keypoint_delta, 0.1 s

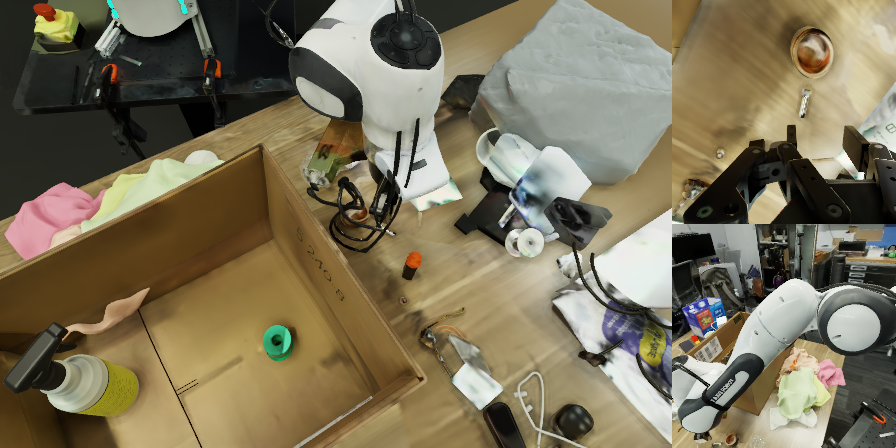R 92 630 361, 7 100 4, 39 -6 92, 41. Camera 739, 0 89 46, 100 0 0

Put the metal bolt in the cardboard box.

R504533497497500515492501493
